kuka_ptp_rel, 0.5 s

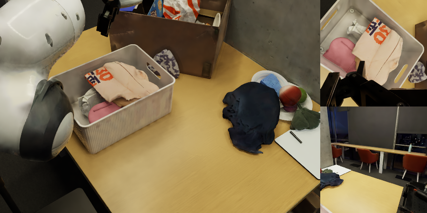R joints 25 36 18 -62 8 111 85, 589 527 410, -2 39 -92, 75 61 25, 89. Camera 228 -278 959, 39 57 -72, 83 -56 0

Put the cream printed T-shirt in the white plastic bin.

PTP_REL {A1 -0.03, A2 0.13, A3 0.07, A4 0.25, A5 -0.08, A6 -0.15, A7 0.05}
GRIP(88.5)
